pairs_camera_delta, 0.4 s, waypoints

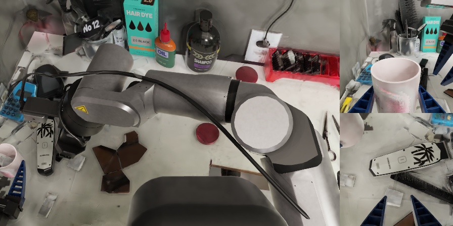R -221 67 853, -43 41 81, 11 -86 50, 32. L -330 105 799, 20 -85 49, 98 18 -9, 53. Camera 857, 1 -49 -87

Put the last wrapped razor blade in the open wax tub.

R: position x=-1 y=+16 z=+18 rotation rx=-1.3 ry=+10.5 rz=+6.4 grip=+12 | L: position x=+0 y=-1 z=-1 rotation rx=+0.1 ry=+0.1 rz=+0.1 grip=-41
